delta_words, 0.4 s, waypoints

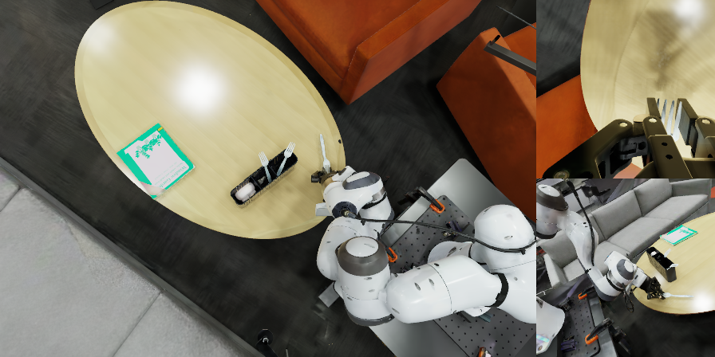R 209 1504 373, -2 84 55, -100 -2 -1, 21. Camera 1536, 0 97 22, 100 0 0

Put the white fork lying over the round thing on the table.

R right 12 down 10 near 3 tipnear 2 tipright 1 open 25
